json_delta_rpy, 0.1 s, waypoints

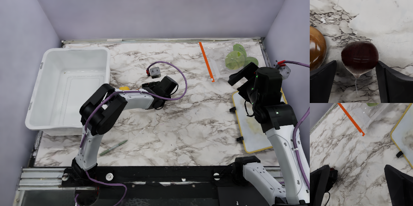R 277 -291 276, 87 -14 -48, -41 -76 -51, 90. L 389 21 26, 76 6 -65, 18 -98 12, 64. Camera -195 16 970, 50 2 -87, 0 -100 -2

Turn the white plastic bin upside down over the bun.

{"right": {"position": {"x": 0.0, "y": 0.4, "z": 0.1}, "rotation": {"roll": 0.1, "pitch": 0.4, "yaw": 0.6}, "grip": 1.00}, "left": {"position": {"x": -10.5, "y": 0.0, "z": 45.3}, "rotation": {"roll": -0.2, "pitch": 0.2, "yaw": 0.5}, "grip": 0.71}}
